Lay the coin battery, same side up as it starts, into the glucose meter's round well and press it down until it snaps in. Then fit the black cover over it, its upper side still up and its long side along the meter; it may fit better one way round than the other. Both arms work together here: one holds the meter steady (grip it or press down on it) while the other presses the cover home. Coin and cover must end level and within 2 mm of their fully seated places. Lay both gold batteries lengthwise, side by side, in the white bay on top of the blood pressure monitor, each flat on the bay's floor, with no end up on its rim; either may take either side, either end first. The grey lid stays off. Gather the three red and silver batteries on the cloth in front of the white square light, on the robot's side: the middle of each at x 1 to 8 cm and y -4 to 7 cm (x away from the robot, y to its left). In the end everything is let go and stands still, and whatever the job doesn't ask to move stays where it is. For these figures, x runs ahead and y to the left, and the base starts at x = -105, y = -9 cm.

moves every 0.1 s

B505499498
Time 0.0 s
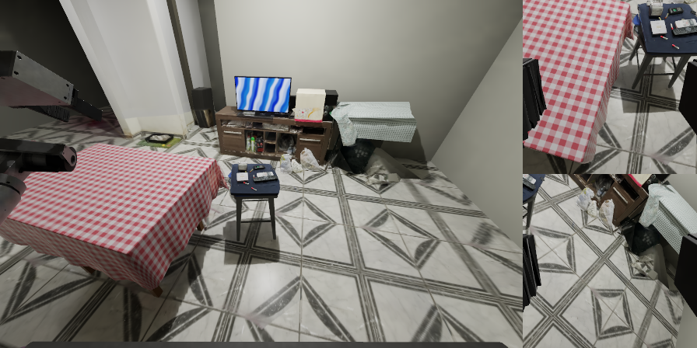C536 R629516321500547588577443530072e677528273 L388535362501569572600499499072e365544332 E500536

R499501501 B509497499
B514496500
B517495500
B518495500
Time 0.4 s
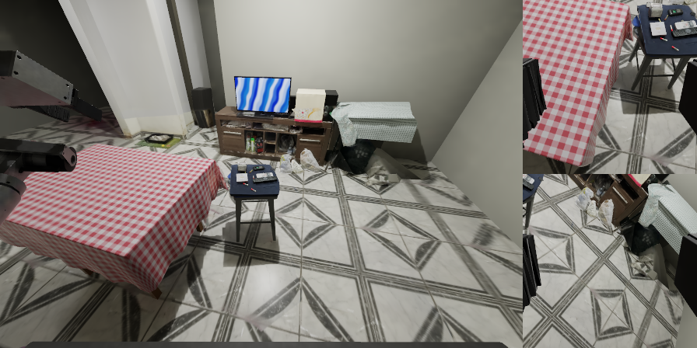C536 R630517320499547588576443531072e679529273 L389535360501569572600499500072e367545329 E500536

B518494500
B518494499
B518494499
B518494500
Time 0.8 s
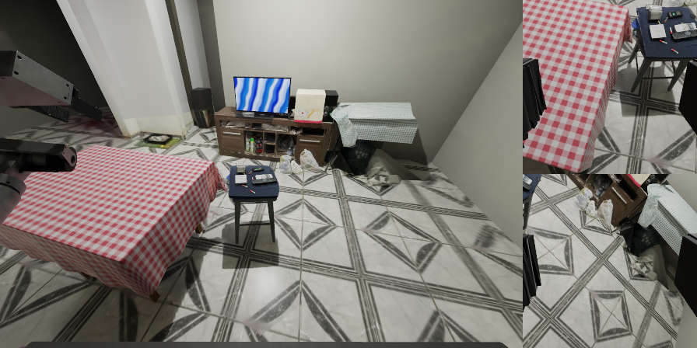C536 R627516320500547588577443530072e675528272 L387535362502569572600499499072e364544332 E500536

B517495500
B517495500
B517495500
B518494500
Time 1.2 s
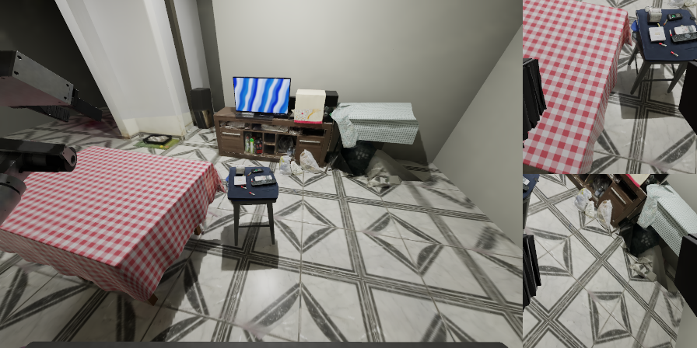C535 R631516322500547588577443530072e679527274 L390534363501569572600499499072e367543333 E500536

B518494500
B518494500
B518494500
B518495500
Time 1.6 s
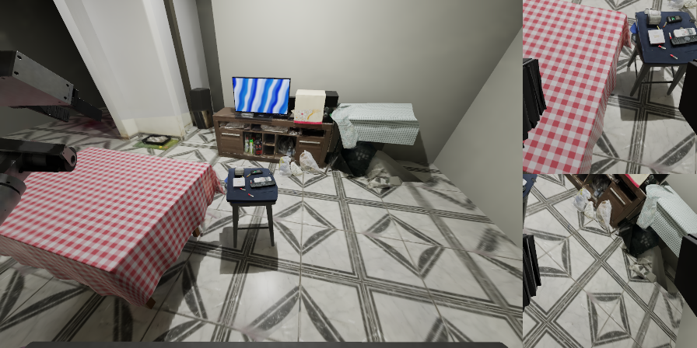C535 R630516318502547588577443529072e677528269 L390534365503569572600499497072e367544335 E500536

B518495500
B518495500
B517494499
B517494500
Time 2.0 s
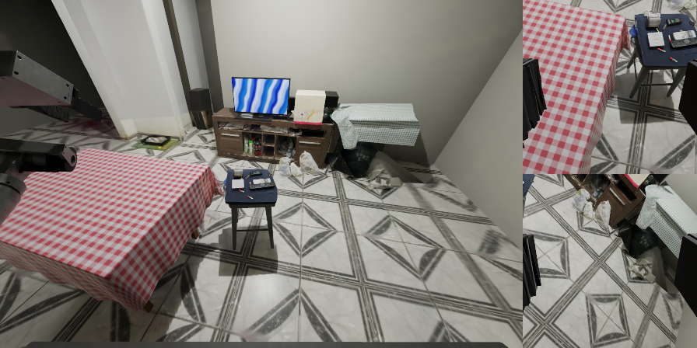C535 R631514316501547588577443529072e678526267 L391532360502569572600499498072e367542330 E500536

B517494500
B518495500
B518495500
B518495499
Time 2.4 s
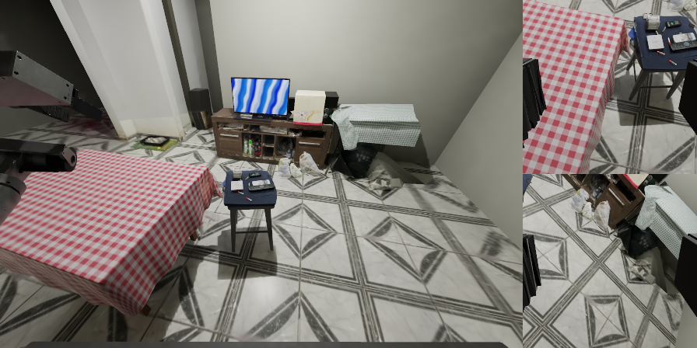C535 R631515325499547588577443531072e680527278 L391533366501569572600499500072e368543335 E500536

B518494499
B518494500
B518494500
B518494500
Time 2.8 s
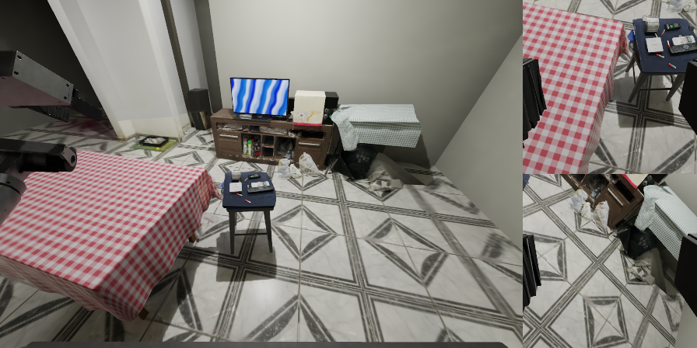C536 R629516321499547588577443531072e678528273 L389534361501569572600499500072e366544330 E500536

B517495500
B517495500
B517495499
B518494499
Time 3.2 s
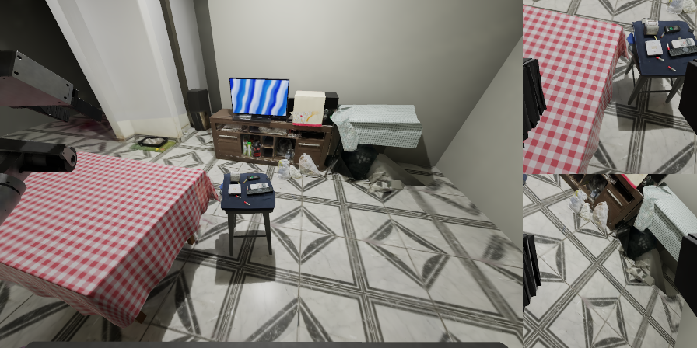C535 R629514323499547588577443531072e678526276 L389532363501569572600499500072e366542333 E500536

B518494500
B518494500
B518494500
B518495500
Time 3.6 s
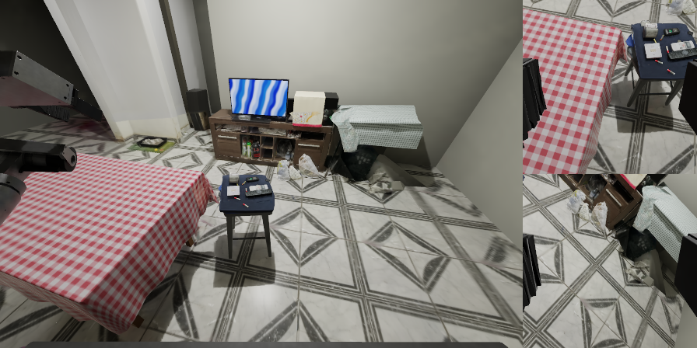C535 R629515321500547588577443530072e677527273 L389533363502569572600499499072e366543333 E500536

B518495500
B518495500
B517494499
B517494500
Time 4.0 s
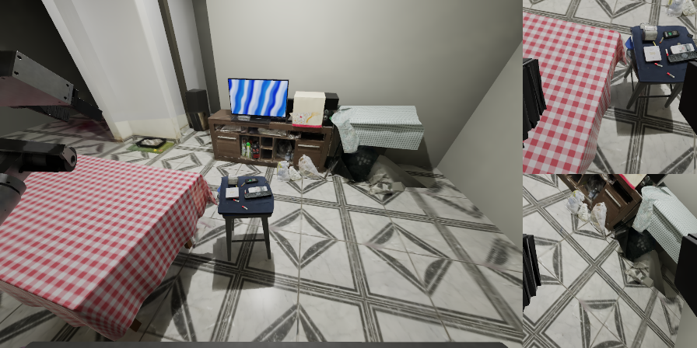C535 R633513322499547588577443530072e681525274 L392531363501569572600499500072e369541333 E500536

B517494500
B518494500
B518495500
B518495500
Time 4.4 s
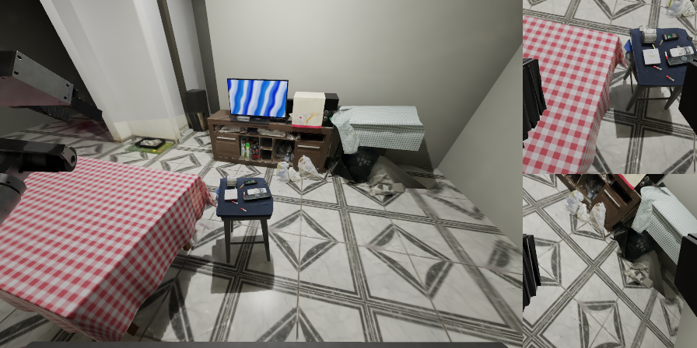C536 R629515321499547588577443531072e677527274 L388534361501569572600499500072e365543331 E500536

B518495500
B518494500
B518494499
B518494499
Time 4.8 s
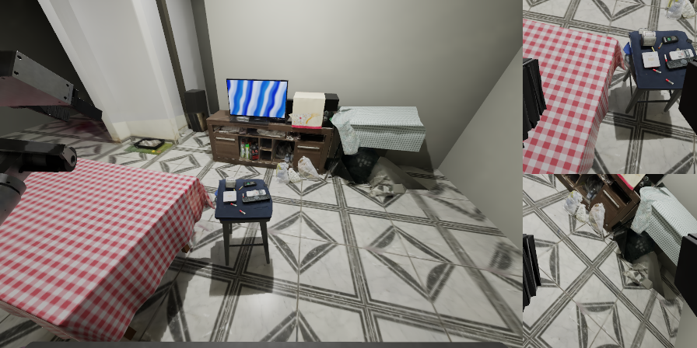C535 R628515318498547588576443531072e677527271 L387533356500569572600499501072e364543325 E500536

B517494500
B517495500
B517495500
B518495500
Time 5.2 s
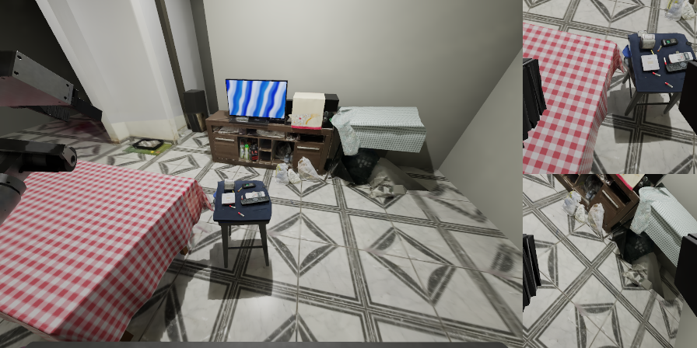C536 R632514322499547588576443531072e680526275 L391533361501569572600499500072e368542330 E500536

B518494500
B518494500
B518494499
B518494500
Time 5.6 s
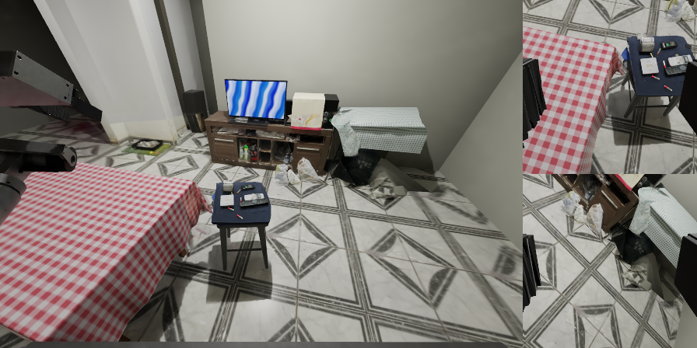C535 R630516321499547588577443531072e679528274 L390534361501569572600499500072e367544330 E500536

B518495500
B518495500
B518495500
B517494500
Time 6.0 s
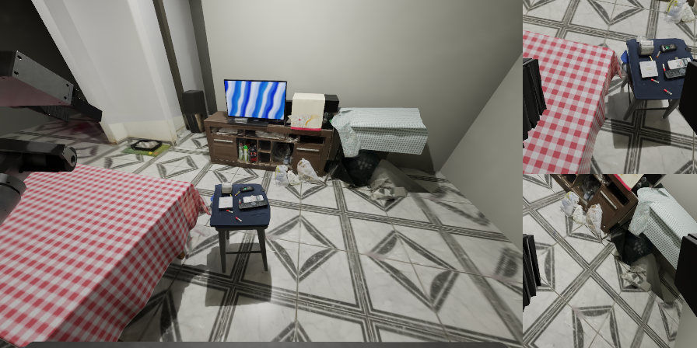C535 R629518320500547588577443530072e677529272 L389536363502569572600499499072e366545333 E500536

B517494500
B517494499
B518494499
B518495500
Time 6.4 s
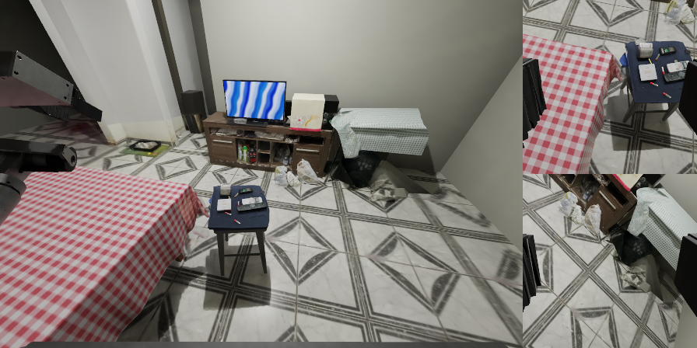C536 R625518322500547588577443530072e673530274 L385536363501569572600499499072e362546333 E500536

B518495500
B518495500
B518494500
B518494500
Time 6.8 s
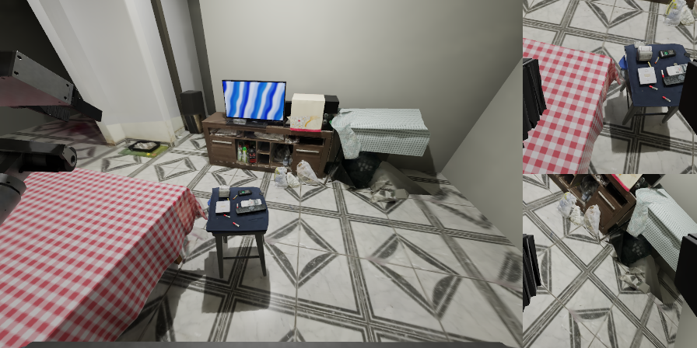C536 R634519322499547588577443531072e682531274 L393538362501569572600499500072e370547332 E500536

B518494500
B518494500
B517495500
B517495500
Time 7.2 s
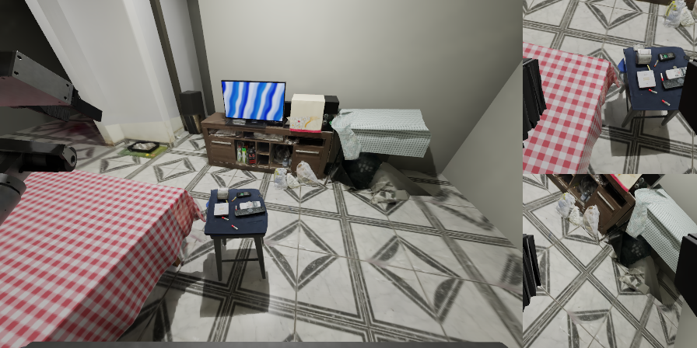C536 R633519319500547588577443530072e681531271 L393537363502569572600499499072e370546332 E500536

B517495499
B518494500
B518494500
B518494500
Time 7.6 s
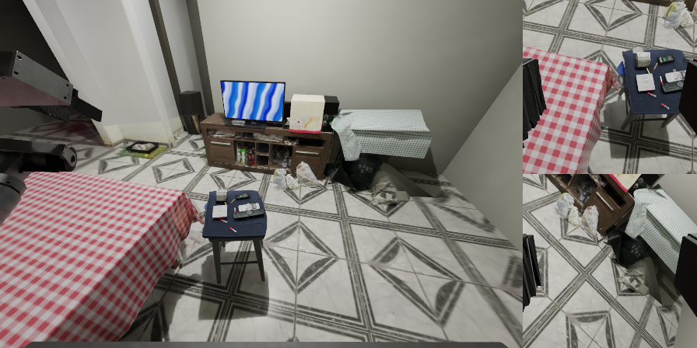C535 R629515320500547588577443530072e677526273 L388533362501569572600499499072e365542332 E500536

B518494500
B518494499
B518495499
B518495500
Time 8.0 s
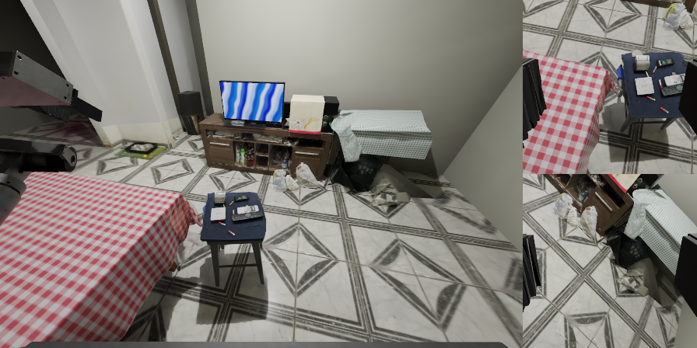C536 R632515318499547588577443530072e681527270 L392534359501569572600499500072e369543328 E500536

B518495500
B517494500
B517494500
B517494499
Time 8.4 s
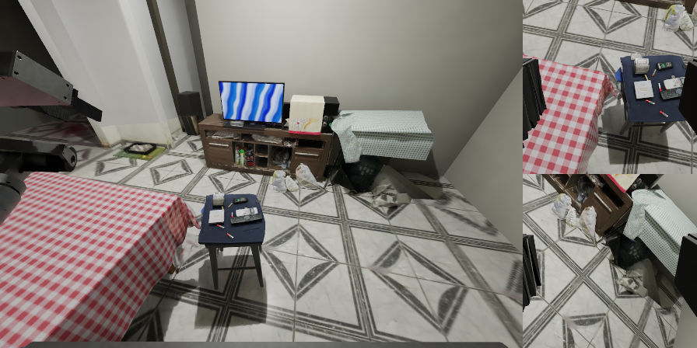C536 R629516322499547588577443531072e677528274 L388535362501569572600499500072e365544331 E500536

B518494500
B518495500
B518495500
B518495500
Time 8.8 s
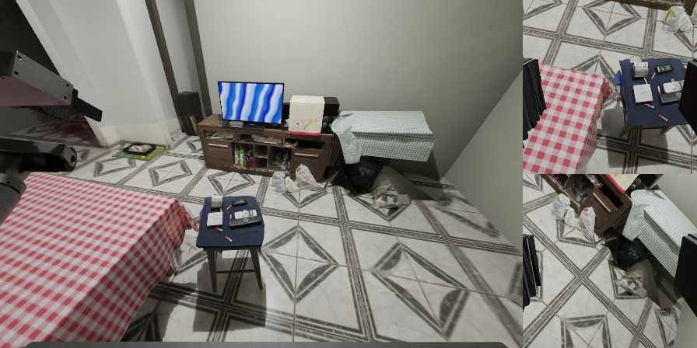C536 R624513319500547588577443530072e672525271 L384531361502569572600499499072e361541331 E500536

B518494499
B518494500
B518494500
B518494500
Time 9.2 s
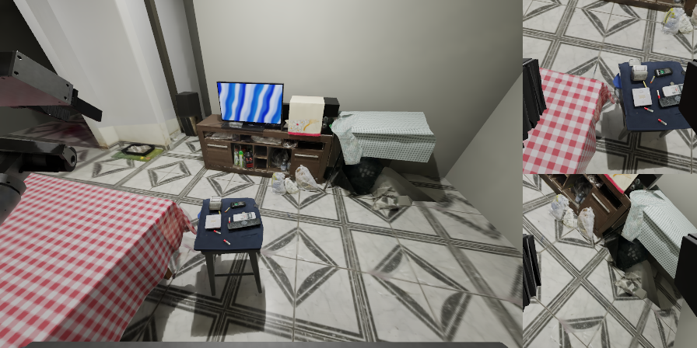C536 R630513318500547588577443530072e678525269 L390531361502569572600499499072e367541331 E500536

B517495500
B517495499
B517495500
B518494500
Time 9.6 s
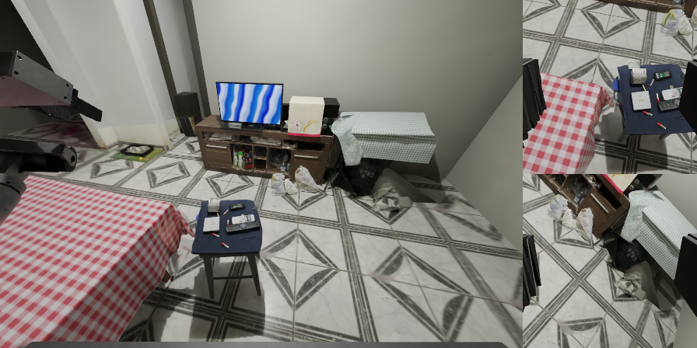C536 R629516320500547588577443530072e677528272 L389534363502569572600499499072e365544333 E500536

B518494500
B518494500
B518494499
B518495499
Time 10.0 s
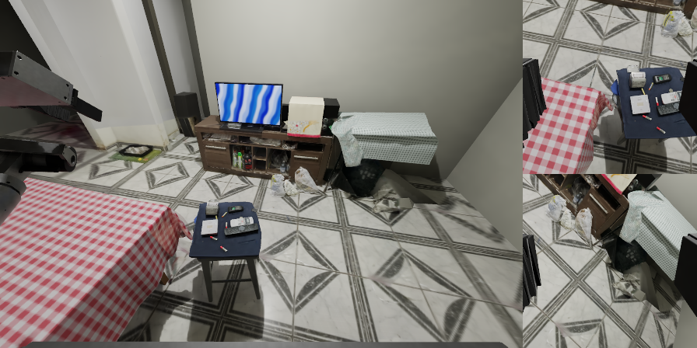C535 R633519320499547588577443531072e681531273 L393537361501569572600499500072e370547330 E500536

B518495500
B518495500
B518494500
B517494500
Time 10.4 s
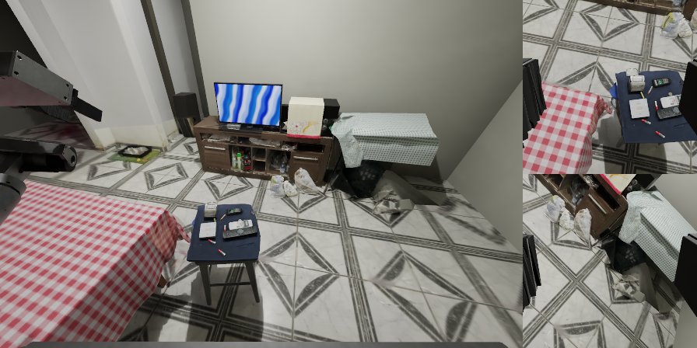C535 R628516322499547588577443531072e677528275 L388535362501569572600499500072e365544331 E500536

B517494500
B517494500
B518495500
B518495500
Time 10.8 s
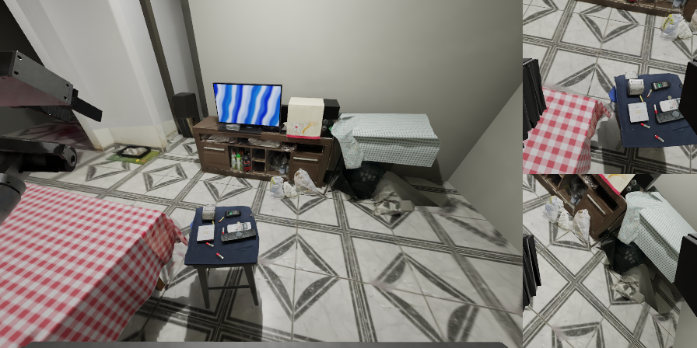C535 R630516320500547588577443530072e678528273 L390534362501569572600499499072e367543331 E500536

B518495499
B518494499
B518494500
B518494500
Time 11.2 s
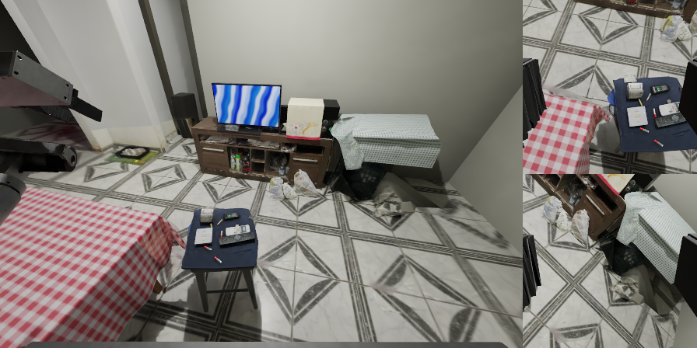C536 R629514315500547588577443530072e677526267 L389532358502569572600499499072e366541327 E500536

B518494500
B517495500
B517495500
B517495500
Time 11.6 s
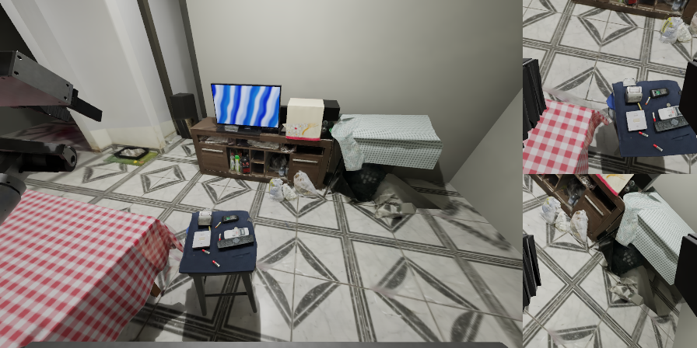C536 R628517320500547588577443530072e676529272 L388535362501569572600499499072e365545331 E500536

B518494499
B518494500
B518494500
B518494500
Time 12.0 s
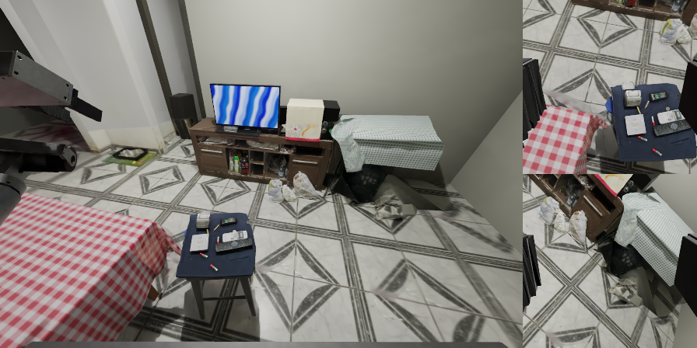C535 R627516318501547588577443530072e674528270 L387534362502569572600499498072e363544332 E500536

B518495500
B518495499
B518495500
B517494500
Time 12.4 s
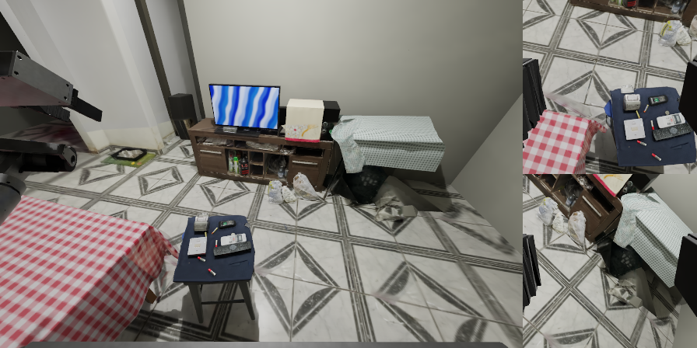C536 R628516322500547588577443530072e677528274 L388534363501569572600499499072e365544333 E500536

B517494499
B517494500
B518494500
B518495500
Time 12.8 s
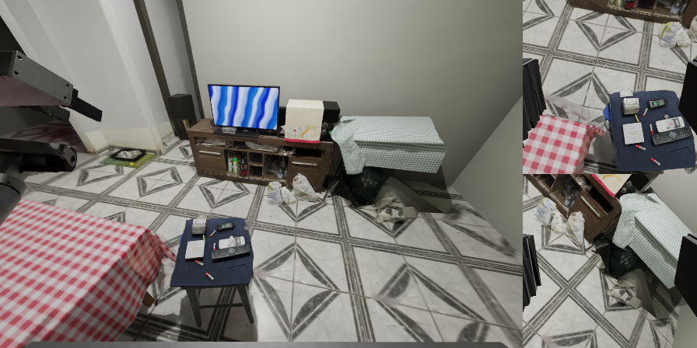C536 R629519318500547588577443530072e677530270 L388537360501569572600499499072e365546330 E500536

B518495500
B518495499
B518494500
B518494500
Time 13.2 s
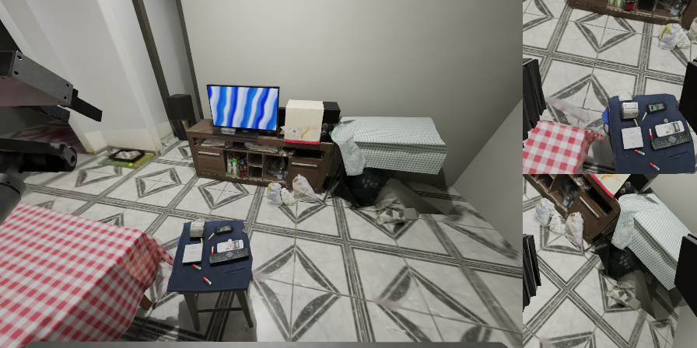C536 R628517321500547588577443530072e676529273 L388535363501569572600499499072e364545332 E500536

B518494500
B518494500
B518495499
B517495499
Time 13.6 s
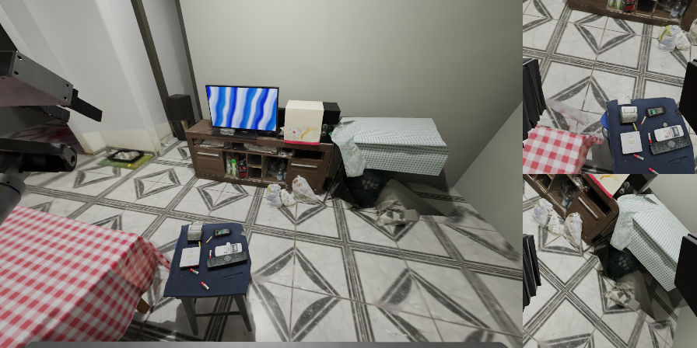C536 R629517320499547588576443531072e678528273 L389535360501569572600499500072e366544329 E500536

B517495500
B517494500
B518494500
B518494500
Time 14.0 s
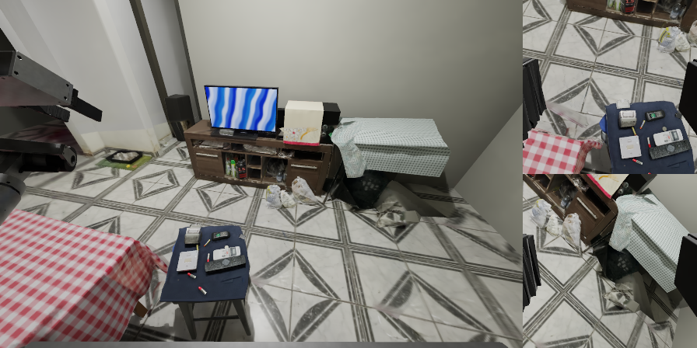C535 R629511316500547588577443530072e676523268 L388529359502569572600499499072e365539329 E500536

B518494500
B518495500
B518495500
B518495500
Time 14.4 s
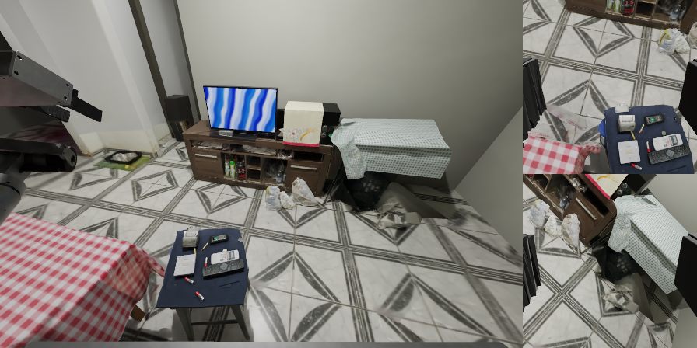C535 R628518321500547588577443530072e676529273 L388536363501569572600499499072e365545332 E500536

B518494499
B517494499
B517494500
B517494500
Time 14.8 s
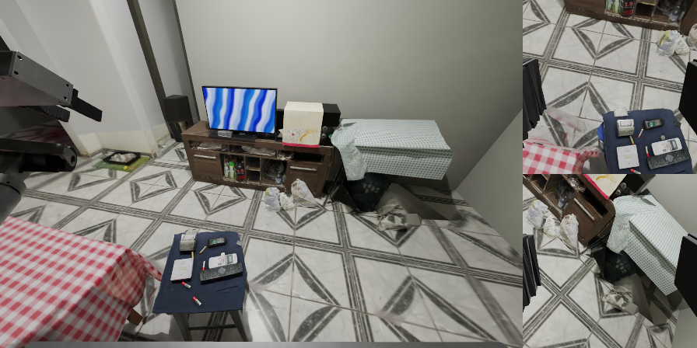C536 R632515324498547588576443531072e681526277 L391533362500569572600499501072e368542331 E500536

B518495500
B513496500
B508497500
hold
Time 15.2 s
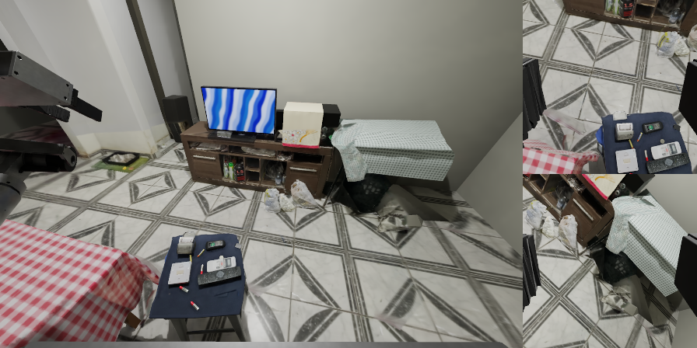C535 R628515319499547588577443531072e676527272 L387534360501569572600499500072e364543330 E500536

hold
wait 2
L503502501499501501500e501501500
L510508505497505504500e503505502
L520517510495510507500e506510503
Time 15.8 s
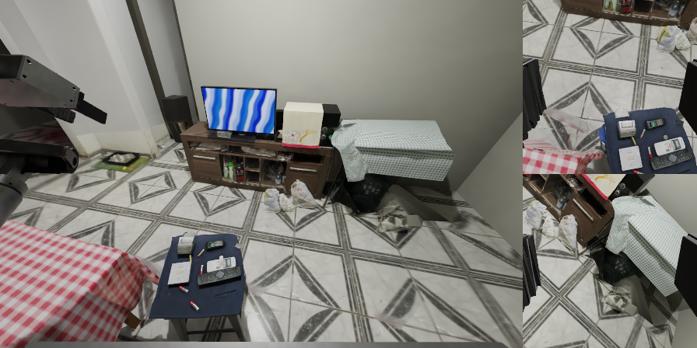C535 R628515319499547588577443531072e676527272 L391536362502571570600503494072e365545330 E500536

L529527514492514510500e509515504
L536537516490519512500e512519504
L542546516489522513500e513524504
L547556514487524514500e515527503
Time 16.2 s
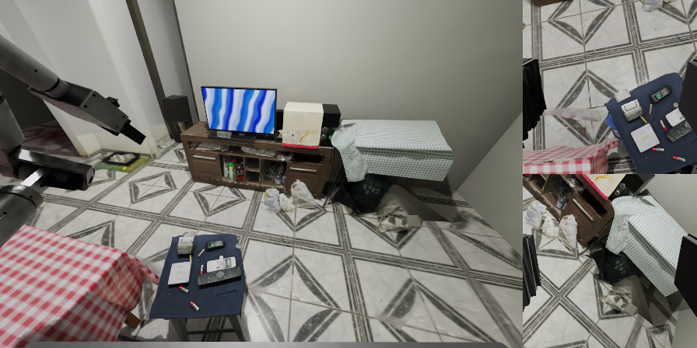C535 R628515319499547588577443531072e676527272 L408553369508582557591518462072e370554331 E500536

L550565510486527514500e516530501
L551572505486528512500e516534499
L550578498486529511500e516536496
L548581491486529509500e516537494
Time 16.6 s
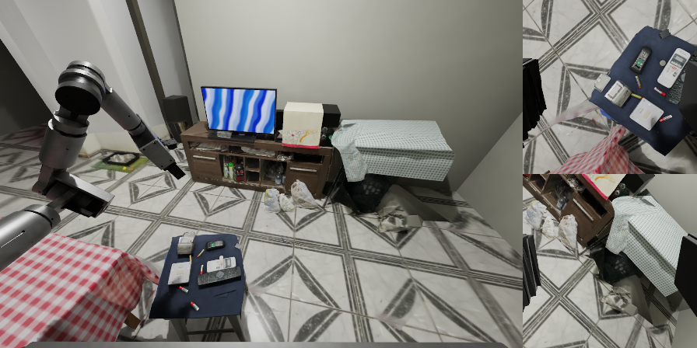C535 R628515319499547588577443531072e676527272 L430584370513593535560521423072e377568331 E500535

L545581485487528507500e515537491
L541579479488527505500e514536489
L537574475489525503500e513534488
L532567473490522502500e512530487
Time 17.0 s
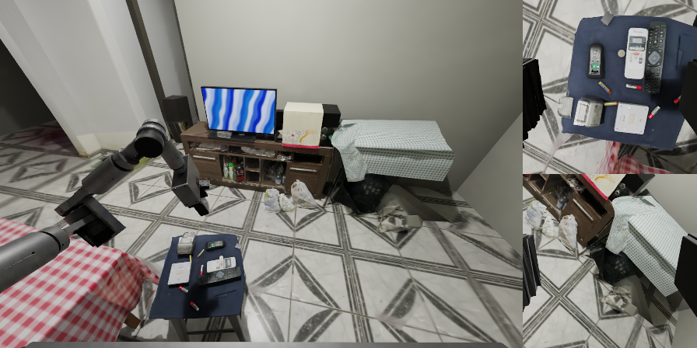C535 R628515319499547588577443531072e676527272 L447614363516597515527510404072e383581327 E500535

L526557472492519501500e510525488
L521546475494515500500e507521489
L514534481495511500500e506515491
L508519489497506500500e504508495
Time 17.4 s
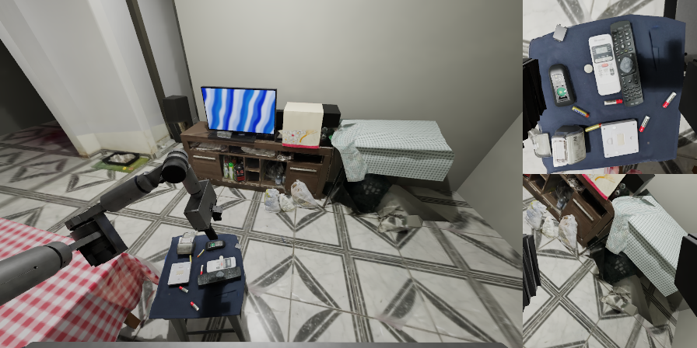C535 R628515319499547588577443531072e676527272 L457635352518598501502501400072e387590322 E500535

L503506496e501503498
hold
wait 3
L497509500501501501500e497502498
L490532499503504504500e491508492
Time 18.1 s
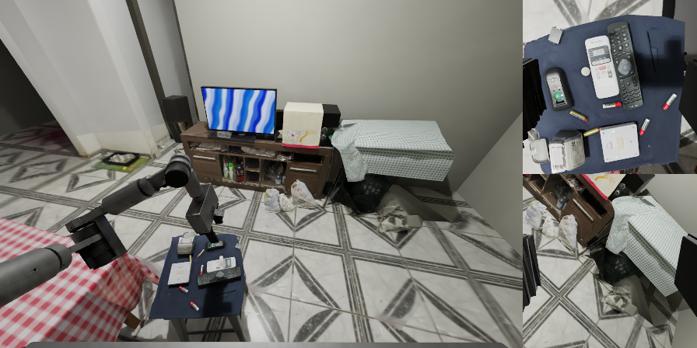C535 R628515319499547588577443531072e676527272 L457637351518598501500501400072e387591321 E500535

L480560494505507508500e485515484
L470581484506512512500e479520477
L463594470505518513500e476522472
L460597454503522512500e474521468
